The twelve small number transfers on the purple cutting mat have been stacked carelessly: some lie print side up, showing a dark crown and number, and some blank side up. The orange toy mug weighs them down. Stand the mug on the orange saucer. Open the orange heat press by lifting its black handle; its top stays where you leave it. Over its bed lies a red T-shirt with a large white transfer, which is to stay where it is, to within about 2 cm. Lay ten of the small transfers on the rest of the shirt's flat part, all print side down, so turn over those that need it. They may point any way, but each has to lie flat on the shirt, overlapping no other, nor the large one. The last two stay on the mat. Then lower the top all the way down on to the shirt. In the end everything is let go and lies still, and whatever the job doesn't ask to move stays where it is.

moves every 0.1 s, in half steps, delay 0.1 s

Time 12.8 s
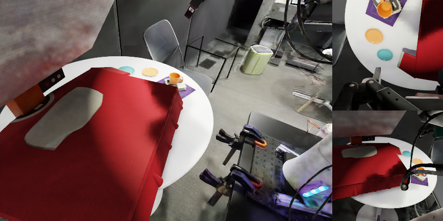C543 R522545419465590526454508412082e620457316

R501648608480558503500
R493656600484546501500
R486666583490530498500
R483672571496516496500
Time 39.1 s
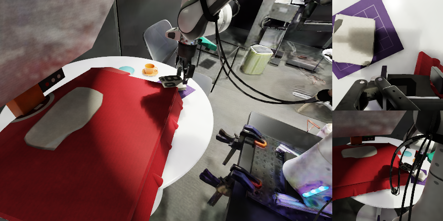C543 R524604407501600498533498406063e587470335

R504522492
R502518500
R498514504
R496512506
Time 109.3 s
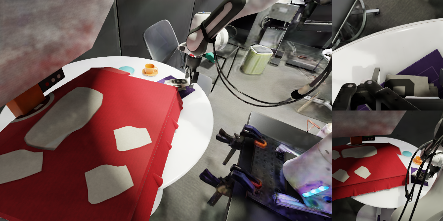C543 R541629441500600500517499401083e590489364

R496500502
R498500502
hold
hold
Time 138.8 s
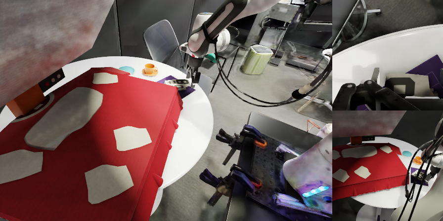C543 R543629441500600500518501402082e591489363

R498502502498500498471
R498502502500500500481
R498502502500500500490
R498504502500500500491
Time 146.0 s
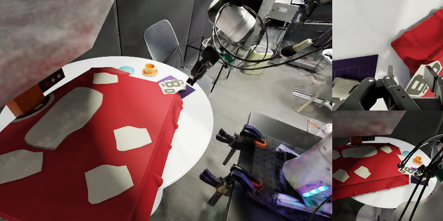C543 R532605406438569463453429447043e606473353

R468492501447566530492
R472490499455554526500
R472488499469538521500
R468486501477526517500
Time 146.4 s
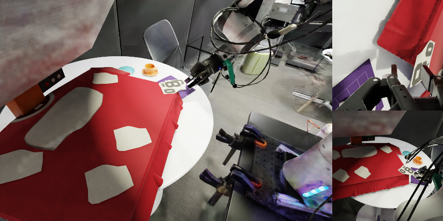C543 R530606405423556469449417476037e608475357

R466486500485516513500
R464488500491508512500
R468490501496506510500
R472492503496504510500
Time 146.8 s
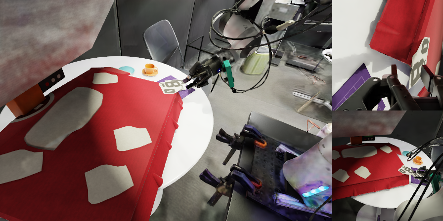C543 R528605404421553470450415481037e608475357

R478494505498504508500
R482494509498504508500
R484494509498504508500
R484494509498504508500
R484494509498504508500
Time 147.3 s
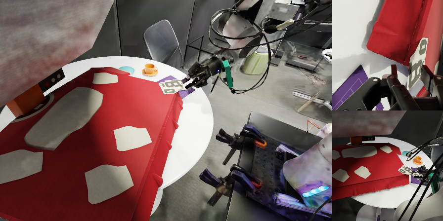C543 R527605403420553470450415482037e608476357

R486494509498502506500
R490496510
R494496510
R496496508
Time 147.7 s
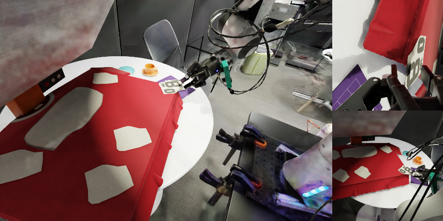C543 R525605404419551471452414483037e609476358

R498498504
hold
hold
hold
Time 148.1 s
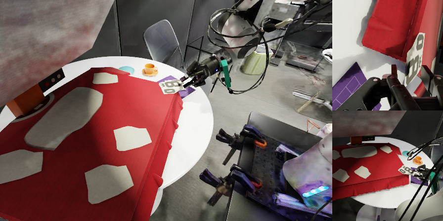C543 R525605405419550470453413484037e609477358

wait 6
R492502494502502500500
R483504487
R477504485502504500500
R477508483
R483512487502506496500
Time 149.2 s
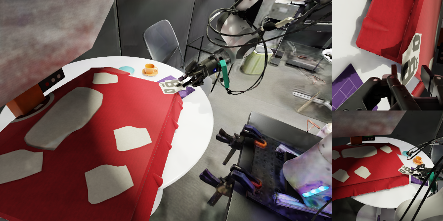C543 R522604403417548470454412485037e608477358

R488514489502506496500
R492516494502506496500
R496514494502504494500
R500514496504504494500
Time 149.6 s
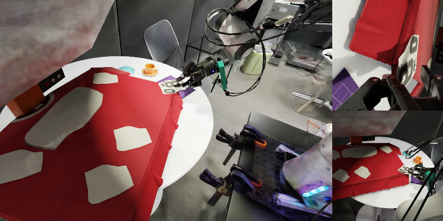C543 R520604402417548471455412486037e607477358

R500514498504504494500
R502510498504504494463
R502506498504502494463
R502498498504502494465
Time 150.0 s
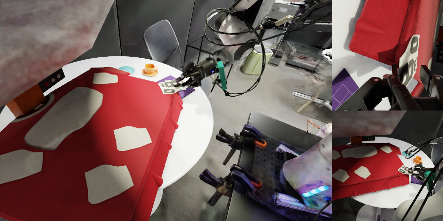C543 R520604402417548472454412486026e607477358

R502488498504502494475
R502472498504502494484
R504458498502502494493
R506444496502504494494
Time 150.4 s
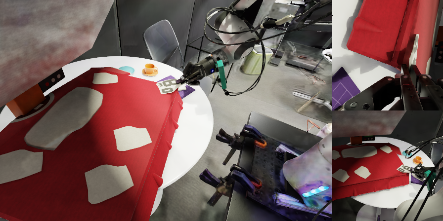C543 R519600403417548472455412484005e608475356

R510436492500504494495
R513434489498504494500
R515434487498502492500
R509450482488508489500
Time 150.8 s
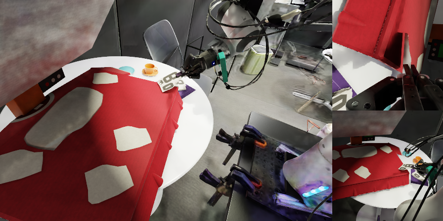C543 R518592404416548474455412484002e608471351

R501466478477512487500
R485476473455524480499
R471480469437532475499
R455478468417544470499
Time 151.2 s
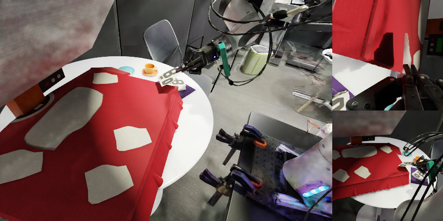C543 R516588402417548473449414504002e608469348

R443474469403552466499
R437472475396560461499
R435472481392564461499
R437476485390566459499
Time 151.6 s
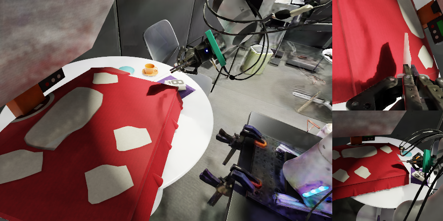C543 R507585397417547469444440557002e605469346

R439480487390566459499
R435484487390568457499
R429488487392570455499
R421494484394572453499
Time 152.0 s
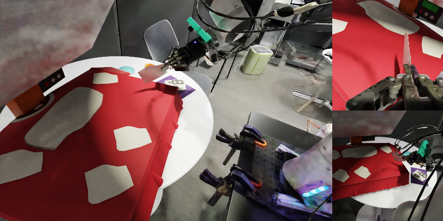C543 R498582394417546469462493592002e602469345

R415498482394572451499
R415506480394574451499
R417512482394574451499
R419518486394574451499
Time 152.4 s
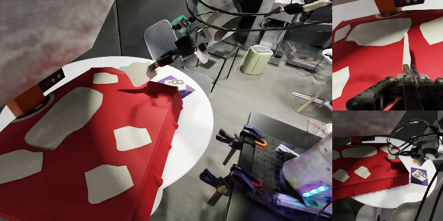C543 R486581390418550472500549587002e598469343

R422524490394574451499
R428528495400572453499
R434530495406566456499
R444536497428552465499
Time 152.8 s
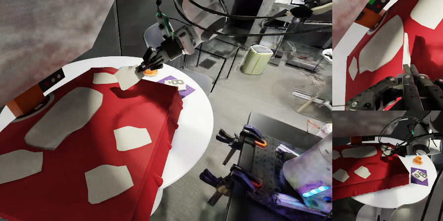C543 R475582386420554472539580545002e593472344

R450540500447538472499
R460544504471524481499
R466548504485514487499
R474542507492508492499
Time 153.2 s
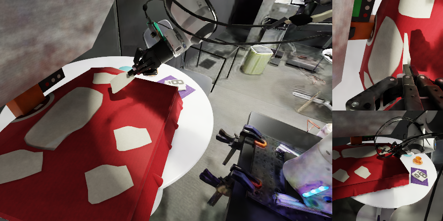C543 R469587385422555472551583521002e589475346

R480536507496506494499
R486528509498506494499e478516503
R488520509500506494499e480510499
R490514508500506494499
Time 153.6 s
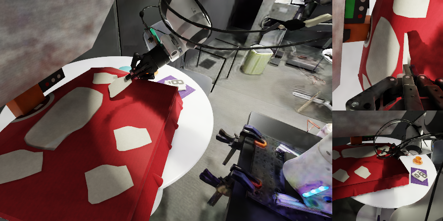C543 R467591384422556471552583520002e586478348

R492508506500506496499
R494506508500506496499
R496506510500506496499
R496506510500506496499
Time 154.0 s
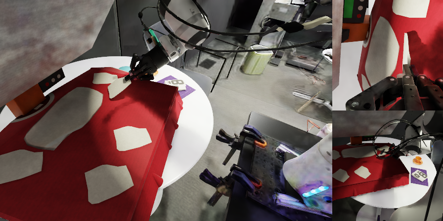C543 R467591384422556471553583520002e585478348

R496506508500506496499
R496504504
R498504502
hold
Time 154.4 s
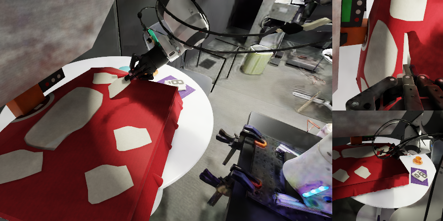C543 R466592385423557473554582519002e585478348

hold
hold
hold
hold
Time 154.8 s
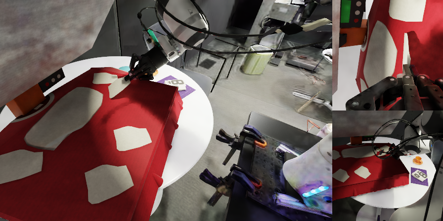C543 R466592385423558473555582518002e584478348

hold
R500502498
hold
R502512500500500500522
R504522500500498500522
R508534500500498500526
R512542505502498502517
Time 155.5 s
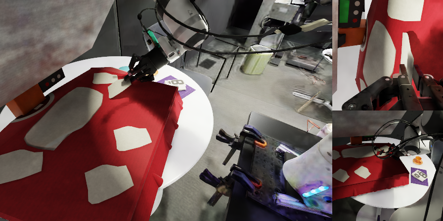C543 R467595385423558473555582517025e584479349

R522532511504498502509
R531520515
R539500518
R547484516
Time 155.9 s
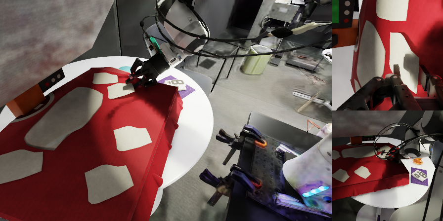C543 R470599387423558474556581517030e584480350

R557454515
R570426511502496504500
R572420511512488509500
R570426511521482513500
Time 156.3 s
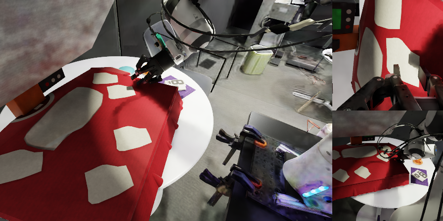C543 R475594393422557476554582518030e588478350

R565446513545470524500
R563466517564460535500
R561482527580454544500
R558490537588450550500
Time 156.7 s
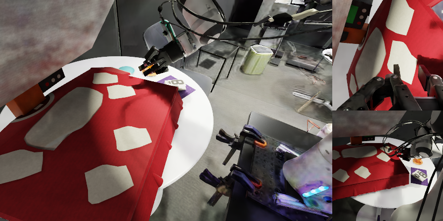C543 R482589399418553479538579548030e593475349

R556492543594448554500
R550494548596448556500
R544498548595448558500
R538500552595448558500
